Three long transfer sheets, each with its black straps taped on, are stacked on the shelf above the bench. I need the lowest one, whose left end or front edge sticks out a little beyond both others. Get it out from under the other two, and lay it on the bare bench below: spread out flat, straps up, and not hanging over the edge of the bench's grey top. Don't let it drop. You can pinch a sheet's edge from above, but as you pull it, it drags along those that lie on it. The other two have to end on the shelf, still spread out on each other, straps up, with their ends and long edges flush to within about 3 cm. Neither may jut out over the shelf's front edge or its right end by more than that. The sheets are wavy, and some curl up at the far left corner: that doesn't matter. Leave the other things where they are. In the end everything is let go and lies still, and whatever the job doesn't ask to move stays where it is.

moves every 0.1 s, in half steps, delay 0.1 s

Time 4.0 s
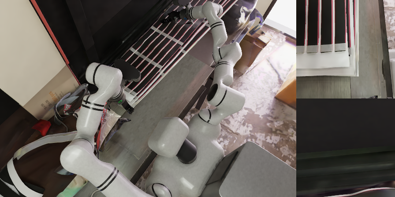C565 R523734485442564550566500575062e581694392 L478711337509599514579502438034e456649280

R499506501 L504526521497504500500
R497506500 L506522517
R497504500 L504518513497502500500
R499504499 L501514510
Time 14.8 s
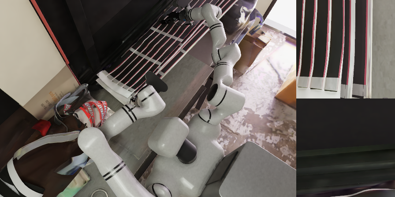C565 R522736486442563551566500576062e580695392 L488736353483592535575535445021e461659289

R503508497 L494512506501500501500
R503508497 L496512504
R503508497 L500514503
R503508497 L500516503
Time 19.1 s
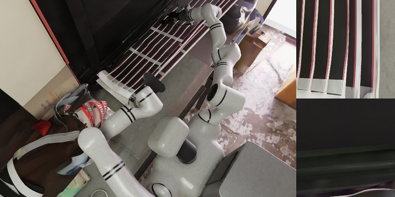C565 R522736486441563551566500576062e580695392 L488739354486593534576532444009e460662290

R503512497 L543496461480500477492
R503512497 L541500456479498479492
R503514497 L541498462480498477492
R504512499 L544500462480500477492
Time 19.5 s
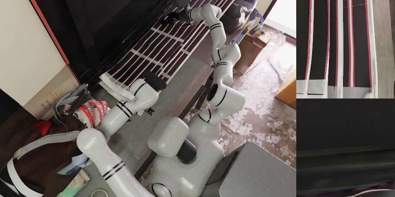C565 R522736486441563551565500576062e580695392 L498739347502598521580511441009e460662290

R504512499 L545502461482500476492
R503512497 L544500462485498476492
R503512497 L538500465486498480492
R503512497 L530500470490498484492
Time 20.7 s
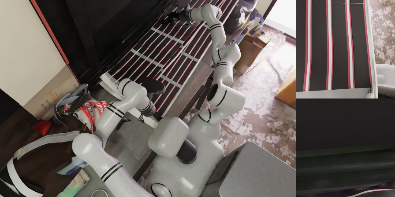C565 R522736486441563551566500576062e580696392 L513739333531595503580475446009e457669288

R503512497 L506500492
R504512496 L501500496
R504512496
R503512497
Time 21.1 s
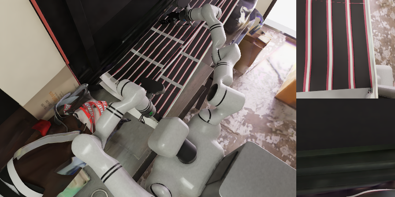C565 R522736486441563551566500575062e580696392 L514739332533594502580473446009e456671287

R503512497
R504512496
R504512496
R503512497
R503512497
R504512496
R504512496
R503512497
R503512497
R504512496
R504512496
R503512497
R503512497
R504512496
R504512496
R503512497
R503512497
R504512496
R504512496
R503512497
R503512497
R504512496
R504512496
R503512497
R503512497
R504512496
R504512496
R503512497
R503512497
R504512496
R504512496
R504512496
R503512497
R503512497
R504512496
R504512496
R504512496
R504512496
R503512497
R503512497
R504512496 L516502473493500490492
R504512496 L531504446487498479492
R504512496 L528502449487498482492
R504512496 L516504451490498482492
R504512496 L511506438490498479492
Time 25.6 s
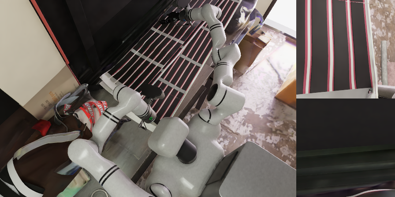C565 R522736486441563551566500575062e580696392 L519739322545589496576460449009e452676283

R504512496 L499510428490498479492
R504512496 L489510429492498480492
R504512496 L489506455496498487492
R503512497 L480508458496498493492
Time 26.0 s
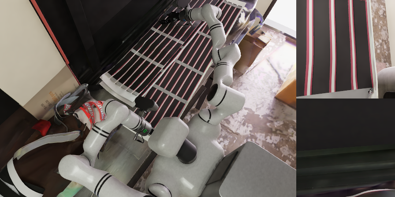C565 R522736486441563551566500575062e580696392 L519741310555583491570448451009e446683274

R503512497 L470508448497498494492
R504512496 L473508456
R504512496 L469508457500500500492
R504512496 L463506452
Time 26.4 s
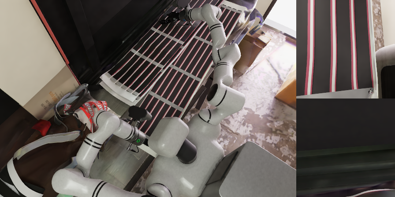C565 R522736486441563551566500575062e580696392 L514743301557581490569446452009e442687264

R504512496 L465506453500500503492
R518488487 L480504477
R531462477 L493500496e500510492
R540442477 Le501510499
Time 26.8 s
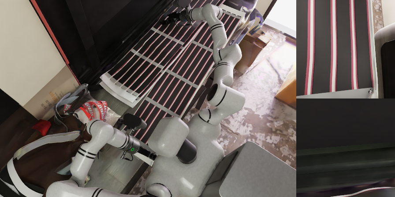C565 R524735484442565550566501575062e583696391 L509744294556582490569447451009e439687257

R540438480504502501500
R544446476506504506500
R552460473503508511500
R552466473501512516500
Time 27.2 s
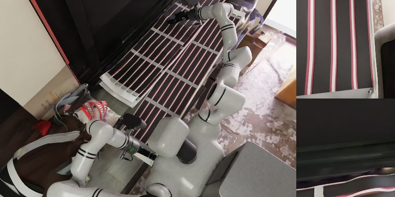C565 R534727478442564551567503574062e592696387 L509744294556582490569447451009e439688257

R552470473500516520500
R551470475499518524500
R554474478497520528500
R552476479497522531500
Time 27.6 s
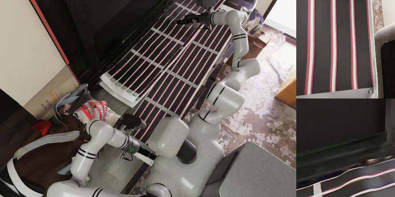C565 R545723472440557556575515565062e602701379 L509744294556582490569447451009e439688257

R551478480498524533495
R548478480498524533495
R547480482497524531500
R547480482497524531500
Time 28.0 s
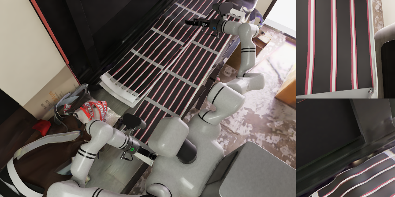C565 R556721467439547564579535550058e607710367 L509744294556582490569447451009e439688257

R547480482500522531500
R548482483500524531500
R551484483498524533500
R552482482497524531500
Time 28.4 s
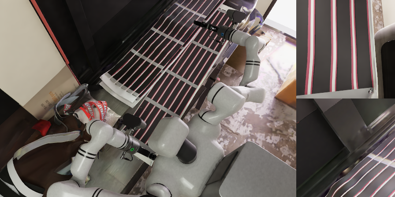C565 R566719462442536573577553535058e608717356 L509744294556582490569447451009e439688257

R558484479497524531500
R559484478500522528500
R565490478499524530495
R565492478499524530495
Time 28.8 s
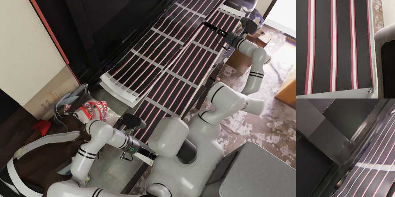C565 R578719457448528581568570520057e607722346 L509744294556582490569447451009e439688257

R568496478499522527500
R569498479499522527500
R545494489501514518500
R545498489500514517500
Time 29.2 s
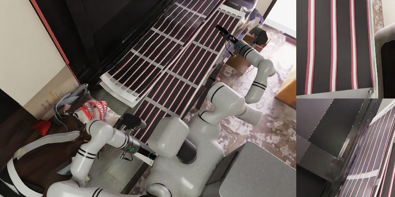C565 R591721452456522587557582508054e605725338 L509744294556582490569447451009e439688257

R557498486500518523500
R547498490500516517500
R542502489501516518500
R551504483500518523500
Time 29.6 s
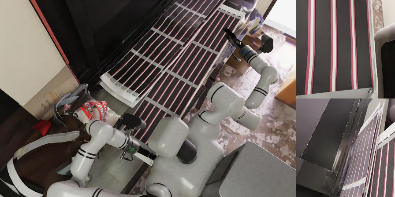C565 R600723449462519590546589501054e603727333 L509744294556582490569447451009e439688257

R541502487500514517500
R533500490500514514500
R534502489501516518500
R535504487501516516500
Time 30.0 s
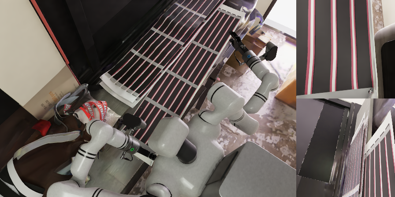C565 R607726446469517593534594494054e600729330 L509744294556582490569447451009e439688257

R524504490500512514500
R520504494501510510500
R517502497503508508500
R513500499503508508500
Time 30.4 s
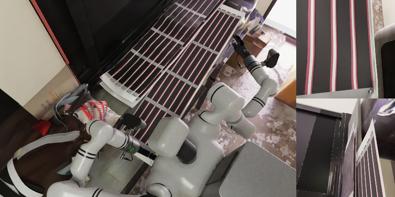C565 R612730443474516595525596490054e598730327 L509744294556582490569447451009e439688257

R511498500503506506500
R510496501503506506500
R510496501503506506500
R510498501503506506500
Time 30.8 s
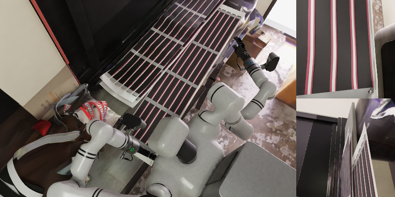C565 R613732442477516596520597488054e596731325 L509744294556582490569447451009e439688257

R508494503503504503500
R507490504e504496493
R504486504e506496494
R507484504
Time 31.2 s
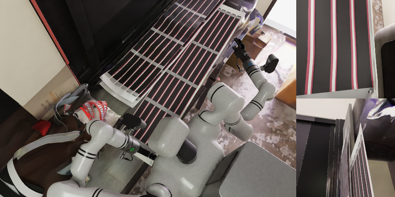C565 R614734441478516596518598488054e595731324 L509744294556582490569447451009e439688257

R506484506
R506486506
R501490504
R500492503
